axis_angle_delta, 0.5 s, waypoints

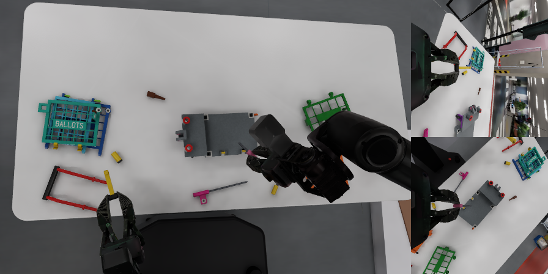R 367 -60 129, 23 14 -96, 71 -70 7, 11. L 271 286 85, 83 23 -50, 26 -96 -1, 21. Camera 300 194 843, 15 -18 -97, -3 -98 18

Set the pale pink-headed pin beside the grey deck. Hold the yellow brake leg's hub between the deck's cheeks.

right position: -6.7 8.5 -2.7; rotation: -0.01 0.00 -1.00 24.9; gripper: 0.0
left position: -0.2 0.0 -0.1; rotation: -0.39 0.82 0.42 0.3; gripper: 0.0
